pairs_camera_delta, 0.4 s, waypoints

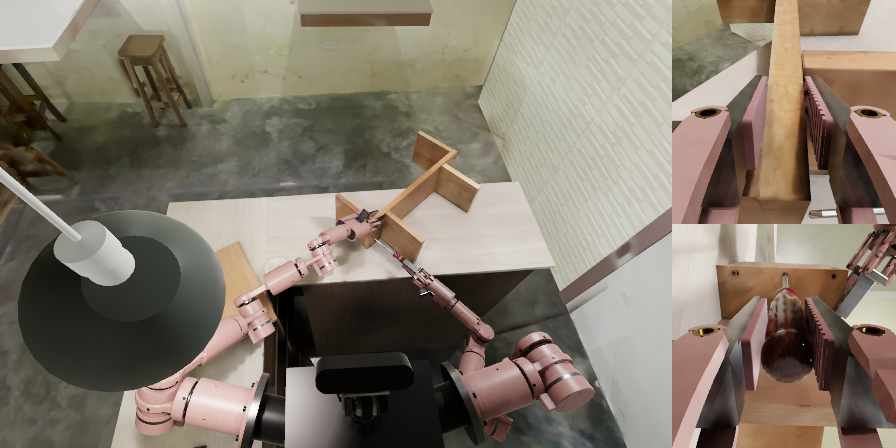R 253 147 1292, -69 -61 40, -3 -52 -85, 21. L 152 -30 1304, 64 -27 72, 69 60 -39, 21. Camera 1260, -1 -54 -84

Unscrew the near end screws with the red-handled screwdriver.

R: position x=-2 y=-2 z=+2 rotation rx=+0.3 ry=+0.0 rz=+0.0 grip=-11 | L: position x=+2 y=+2 z=-1 rotation rx=-0.3 ry=+0.2 rz=+0.0 grip=-21
